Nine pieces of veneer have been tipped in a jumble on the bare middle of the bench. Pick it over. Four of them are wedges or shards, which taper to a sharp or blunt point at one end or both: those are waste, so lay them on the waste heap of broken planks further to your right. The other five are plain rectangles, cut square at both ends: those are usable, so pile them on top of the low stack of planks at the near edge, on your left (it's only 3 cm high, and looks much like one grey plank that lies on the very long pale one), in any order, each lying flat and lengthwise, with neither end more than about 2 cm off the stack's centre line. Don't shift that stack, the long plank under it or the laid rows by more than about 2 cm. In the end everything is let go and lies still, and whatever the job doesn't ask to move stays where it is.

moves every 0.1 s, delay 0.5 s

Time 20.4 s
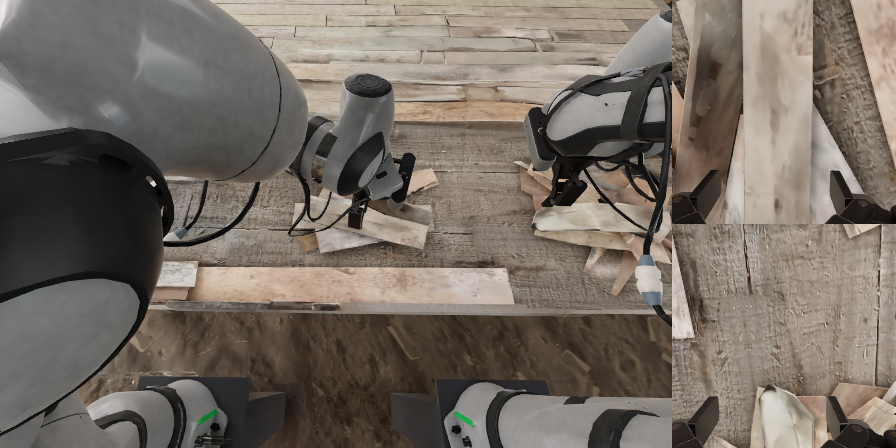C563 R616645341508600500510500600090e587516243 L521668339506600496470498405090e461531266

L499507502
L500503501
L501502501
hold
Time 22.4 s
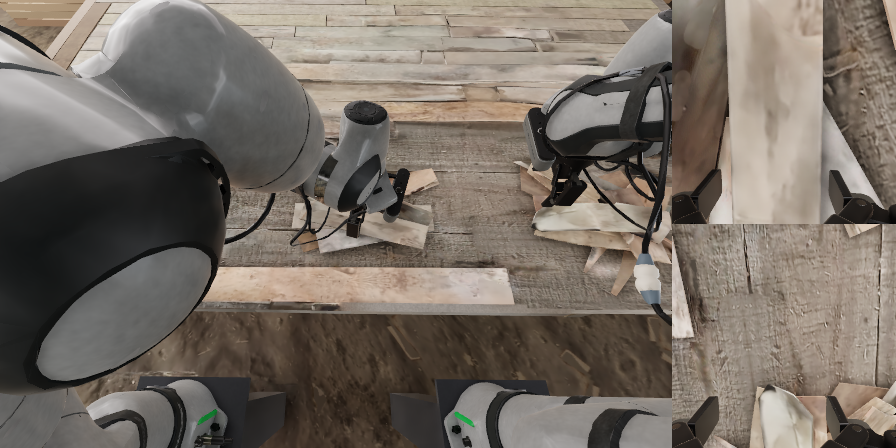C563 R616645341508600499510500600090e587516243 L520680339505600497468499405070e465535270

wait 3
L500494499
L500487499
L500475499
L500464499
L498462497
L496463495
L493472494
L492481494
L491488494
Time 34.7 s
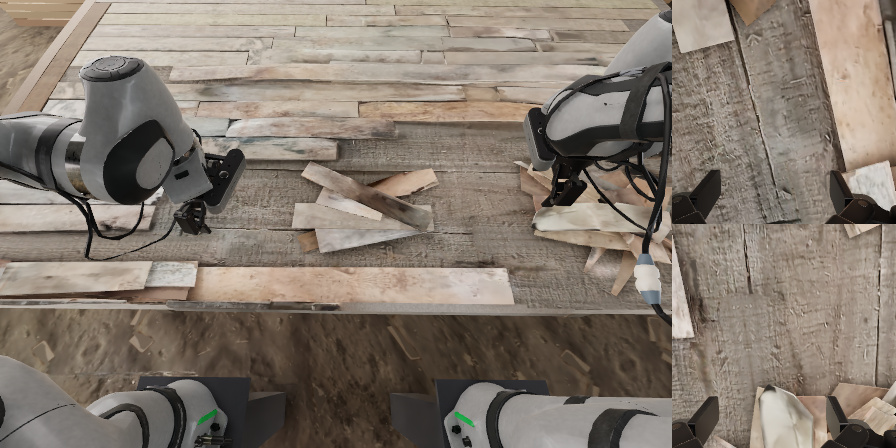C563 R616645341508600499510500600090e587516243 L445653331501600498472498404090e424516240

L592511537494508500500
L593512536493507500500
L594513536493506500500
L595515536494506499500
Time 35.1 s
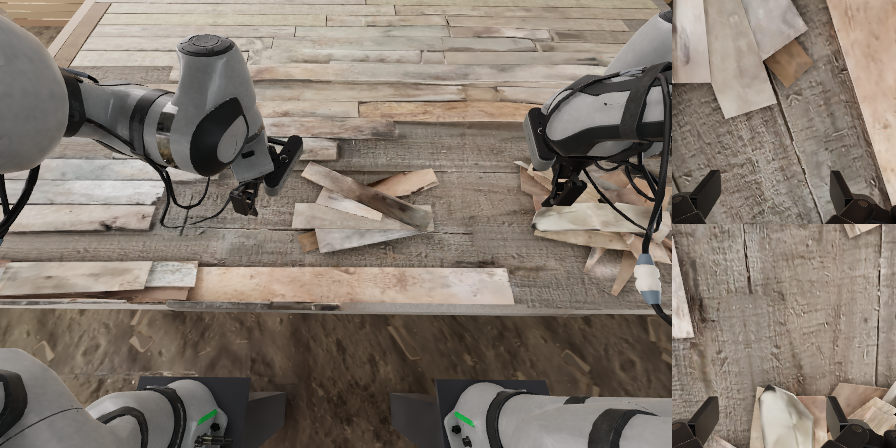C563 R616645341508600499510500600090e587516243 L470653342500600497462497408090e437518251

L590522532494504499500
L583529528494502499500
L563540519494500499500
L546548512494499498500
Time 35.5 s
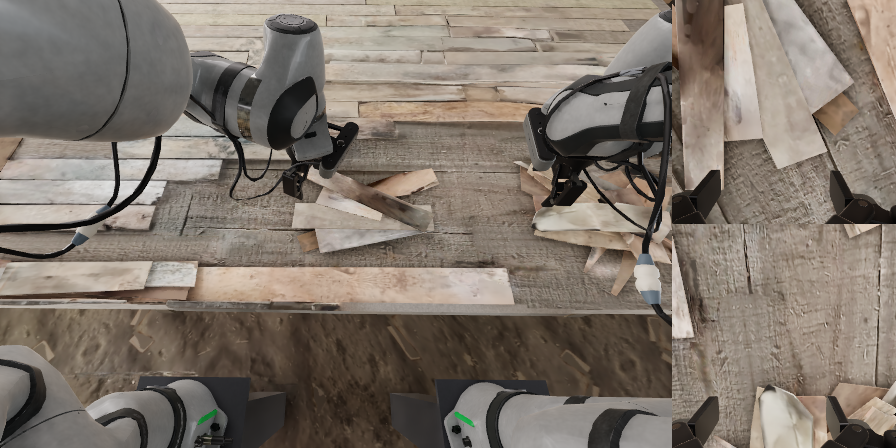C563 R616645341508600499510500600090e587516243 L494653352499600496454496411090e450525262

L528546504494499498500
L517539500494499498500
L513525499495499497500
L512515499496499496500
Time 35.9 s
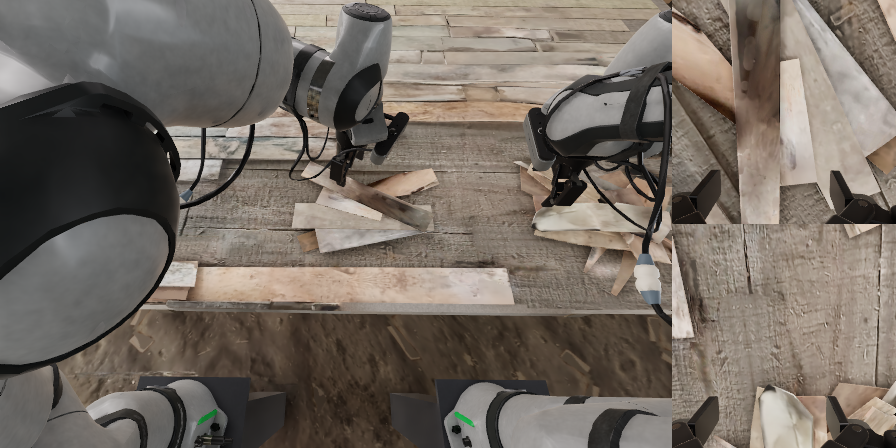C563 R616645341508600499510500600090e587516243 L517656360498600496450495413090e461534271

L512509498496499496500
L511508497496499496500
L511509497496499496500
L510509496495499496500
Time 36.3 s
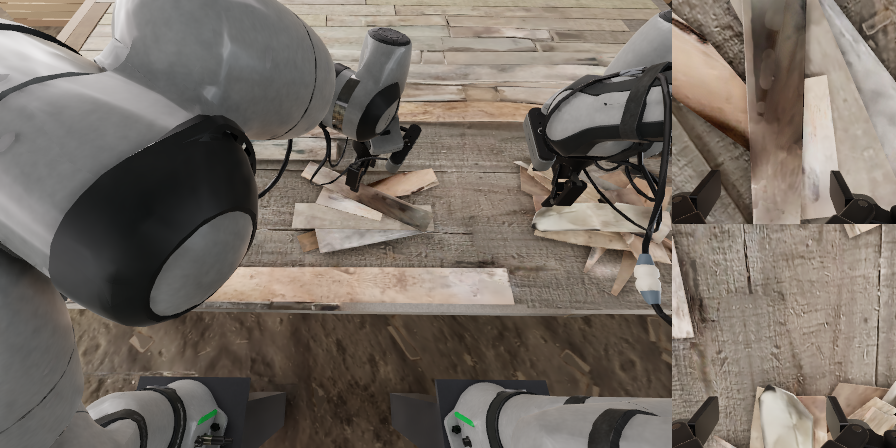C563 R616645341508600499510500600090e587516243 L521667362496600494450493413090e467541277

L509509497496500497500
L505508499497500498500
L502506500
L500502501
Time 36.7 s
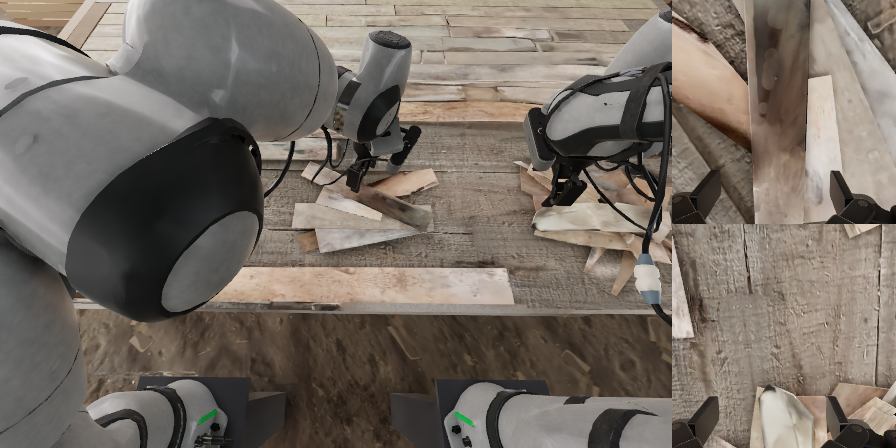C563 R616645341508600499510500600090e587516243 L522667362497600494451493413090e467542277

hold
L500497499
L500497498
L499498497
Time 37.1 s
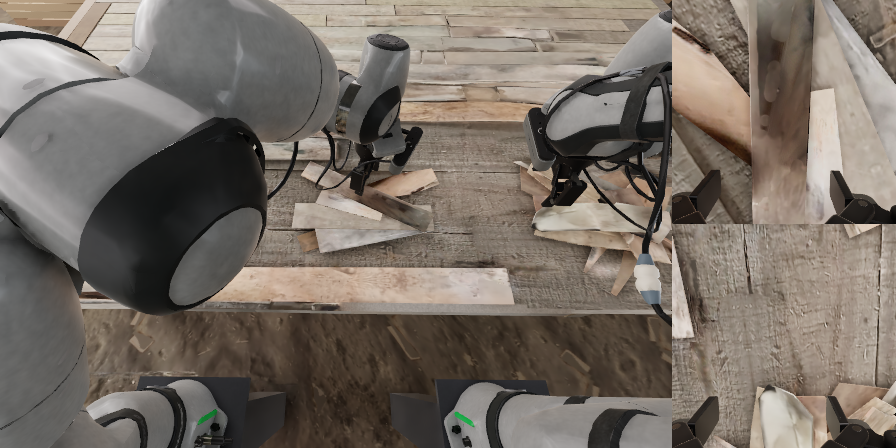C563 R616645341508600499510500600090e587516243 L524669361500600492452492413090e467544279

L499499498
L498499498
L498499498
L498499498
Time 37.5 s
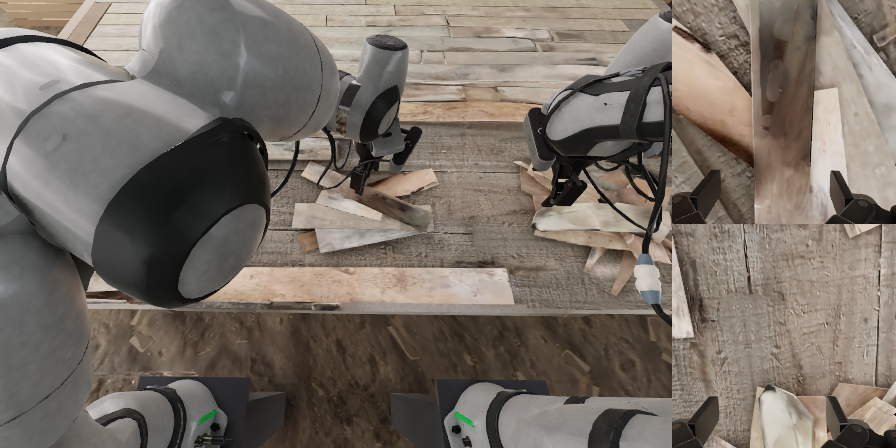C563 R616645341508600499510500600090e587516243 L524669362500600491451492413090e468544279

L498499498
L498499498
L499499498
L498499498
L499499498
L499499498
L499498499
L499498499
L499498499
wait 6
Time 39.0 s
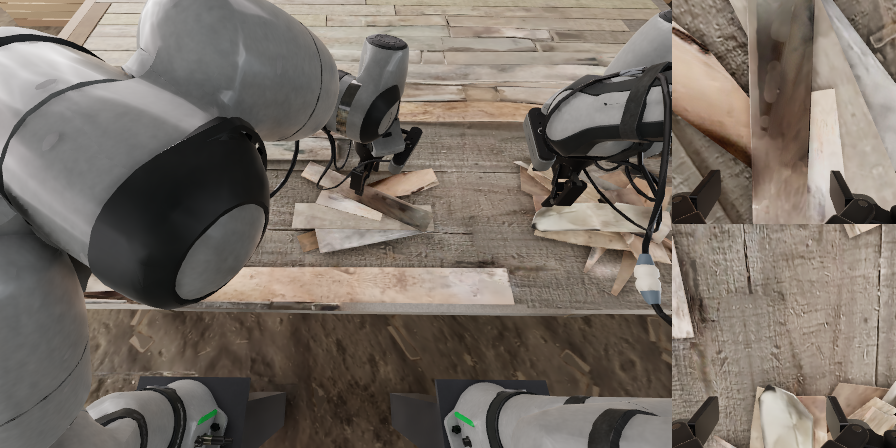C563 R616645341508600499510500600090e587516243 L524669361500600491451492413090e467544279

L499505502500500500485
L496510503500500500485
L492518505500500500486
L489525507
L488528510
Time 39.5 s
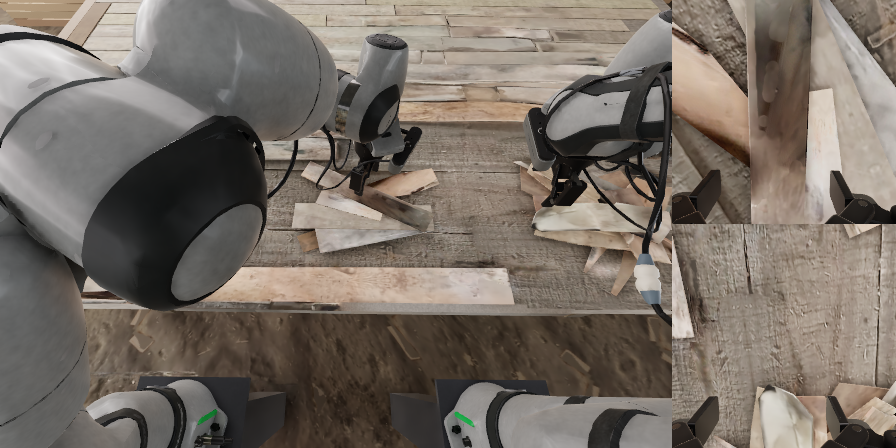C563 R616645341508600499510500600090e587516243 L524669361500600490451491413090e467544279

L489529511
L492525511
L496520511
L499516509
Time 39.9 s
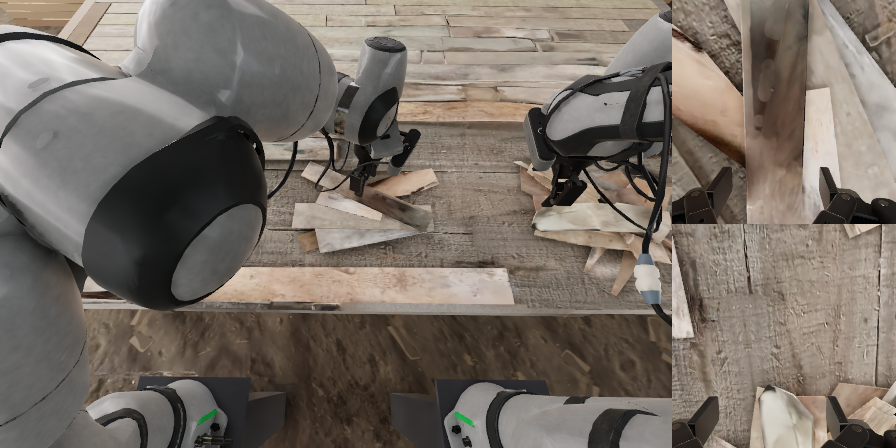C563 R616645341508600499510500600090e587516243 L522671360499599490452491413075e467544279

L502514509
L502513508
L502512508
L503512508
